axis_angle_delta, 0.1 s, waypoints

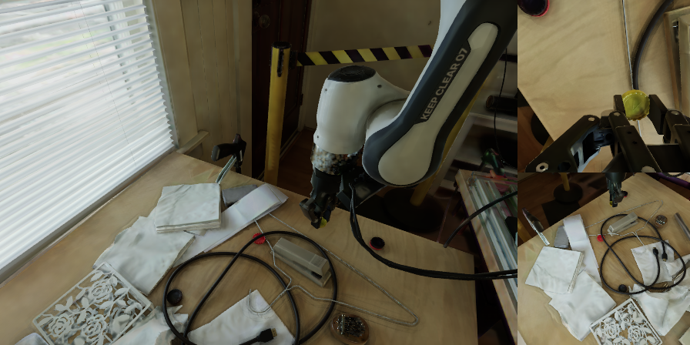R 447 -2 79, 0 -1 -100, 60 80 -1, 30. Camera 472 479 600, 19 -74 -64, -97 -26 1

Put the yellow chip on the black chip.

position: -5.6 -1.1 0.7; rotation: 0.25 -0.16 0.96 1.1; gripper: 0.0
